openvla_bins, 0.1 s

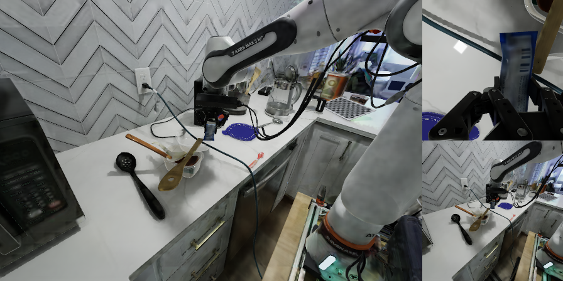R -2 -41 763, -8 85 52, -100 -9 0, 41. Camera 488, 5 -85 -53

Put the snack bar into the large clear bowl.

120 125 131 127 140 135 1
